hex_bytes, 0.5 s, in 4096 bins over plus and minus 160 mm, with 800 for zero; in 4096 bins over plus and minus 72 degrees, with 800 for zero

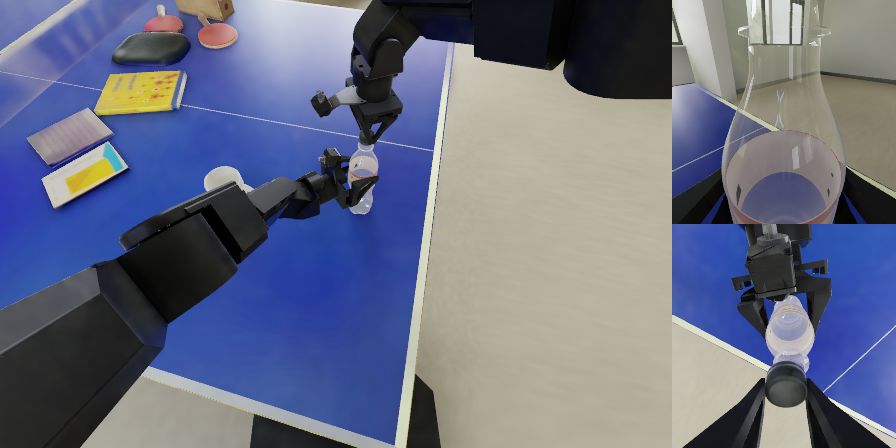R 61 408 438, 1 100 -1, -33 1 94, 30. L 66 526 448, 87 -1 49, 49 0 -87, 60. Base. Camera 668, 0 86 50, 100 1 0

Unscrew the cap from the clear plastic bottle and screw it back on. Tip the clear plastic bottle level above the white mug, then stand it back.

7F37FF7FD807801805FFF8047FB7FA800800800CFB800800800
